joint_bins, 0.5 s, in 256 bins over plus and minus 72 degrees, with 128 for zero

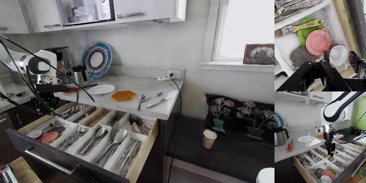R joints 23 -9 9 -142 13 117 -53, 305 241 31, -32 2 -95, -92 23 32, 43. Camera 86 -599 412, 74 56 -39, 58 -81 -6

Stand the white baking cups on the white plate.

132 154 134 136 134 141 100 97
